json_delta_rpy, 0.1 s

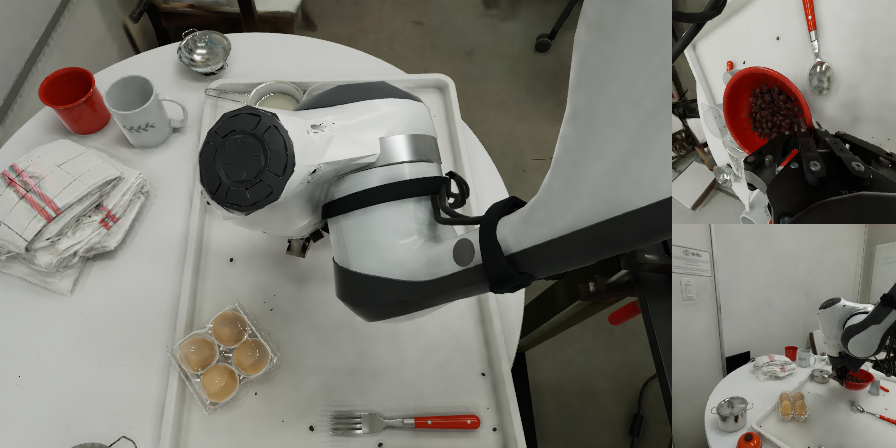R 612 10 89, -8 -39 -92, 17 90 -40, 5. Camera 567 308 645, 2 -45 -89, -100 -5 0

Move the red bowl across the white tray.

{"arm": {"grip": 0.00}}
